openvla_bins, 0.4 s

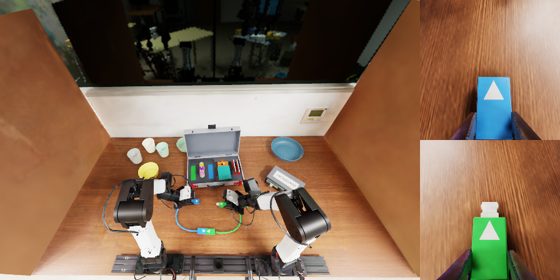R 85 342 854, -72 38 58, 15 -73 67, 24. L -97 330 871, 75 43 50, 3 73 -68, 24. Camera 878, -2 -68 -74

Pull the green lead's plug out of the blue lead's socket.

172 120 132 128 159 159 0 76 120 134 128 82 78 0
